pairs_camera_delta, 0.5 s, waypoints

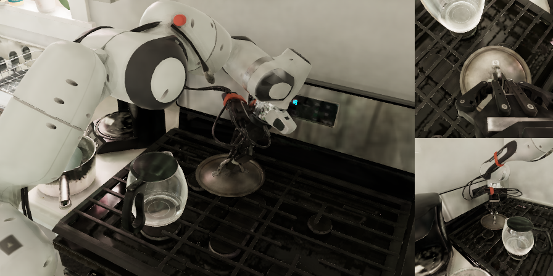R 63 70 1154, -47 78 42, -15 -54 83, 13. Camera 778, 0 -83 -55

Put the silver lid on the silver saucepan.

position x=-21 y=-133 z=-76 rotation rx=-0.2 ry=+0.8 rz=+0.9 grip=-12
